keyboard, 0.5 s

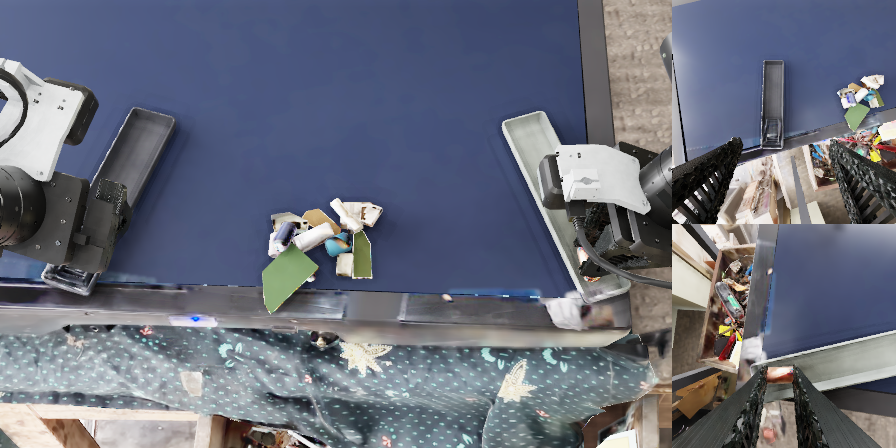R 183 801 425, -49 87 -8, -3 8 100, 28. L -248 706 431, 19 84 51, 94 -1 -34, 94. Camera 940, -4 87 50, 100 5 0

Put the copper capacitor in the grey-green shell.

R> f11 x4
